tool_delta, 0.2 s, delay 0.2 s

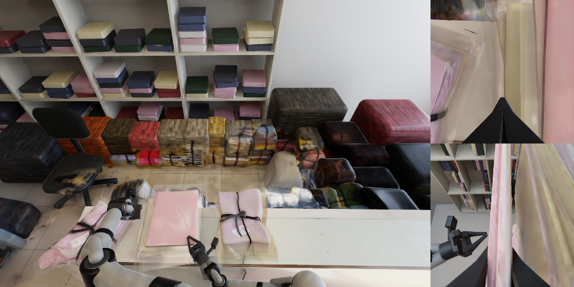R -144 1073 422, -60 1 80, -1 100 -1, 15. L -412 1014 526, 1 92 38, 100 -1 0, 0. Camera 1212, -1 71 71, 100 2 0

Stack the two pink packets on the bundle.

R501485501502500499496 L497497498501499501500
